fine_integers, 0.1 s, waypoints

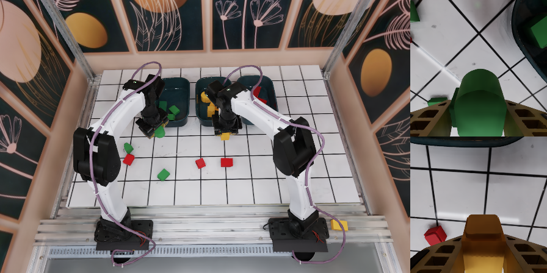R 336 -62 110, 5 4 -100, 7 -100 -4, 29. L 346 197 126, 4 -1 -100, 73 -68 4, 42. Camera -162 -2 956, 50 2 -87, -1 -100 -2
33585,-6174,10967,-31009,-1138,-754,2936,34585,19693,12603,28502,12479,549,4210

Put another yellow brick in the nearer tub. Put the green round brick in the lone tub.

41611,-6783,11170,-30029,-7100,-3033,0,42814,17902,13386,29527,6794,2957,0
